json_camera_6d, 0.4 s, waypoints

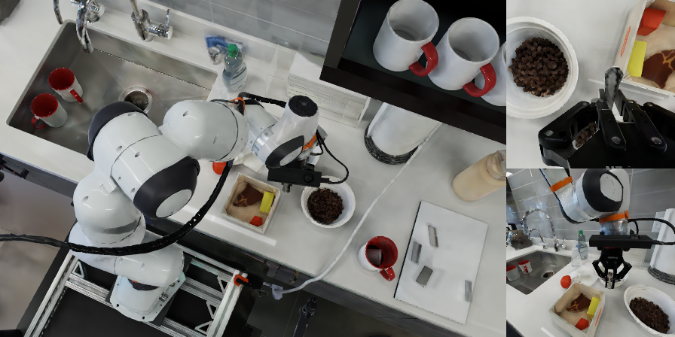R 99 35 1375, -4 53 85, -99 -15 4, 16. Camera 1401, 0 -29 -96
{"arm": {"position": [0.099, 0.035, 1.375], "rotation": [-0.145, 0.837, -0.528, -0.988, -0.146, 0.041], "gripper": 0.016}}

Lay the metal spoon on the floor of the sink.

{"arm": {"position": [0.098, 0.012, 1.301], "rotation": [-0.145, 0.837, -0.528, -0.988, -0.146, 0.041], "gripper": 0.000}}
